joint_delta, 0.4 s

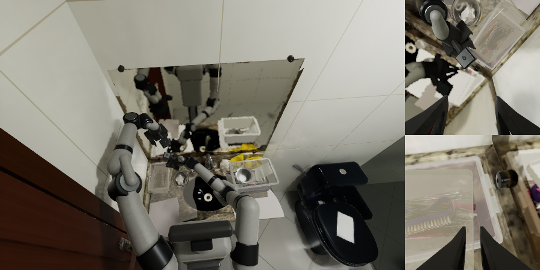R joints -23 -5 -39 -76 -11 32 -47, 510 206 102, 13 77 -62, 99 -16 0, 15. L joints -113 27 -109 -45 35 -54 -81, 476 194 416, 0 0 -100, -58 82 0, 48. Camera -93 -5 1182, 62 -4 -79, -8 -100 -2

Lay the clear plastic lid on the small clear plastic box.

R485540495383527595485545 L500500500500500500500501
